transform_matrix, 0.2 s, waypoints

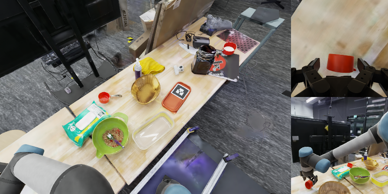R 637 314 56, 30 -15 -94, -87 -44 -21, 78. Camera 146 2 771, 29 -42 -86, -83 -56 0
matrix: 0.382 -0.873 0.304 0.637 -0.884 -0.441 -0.154 0.314 0.268 -0.210 -0.940 0.056; gripper: 0.078

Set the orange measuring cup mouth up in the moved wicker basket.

matrix: 0.316 -0.892 0.321 0.636 -0.800 -0.433 -0.415 0.318 0.509 -0.126 -0.851 0.053
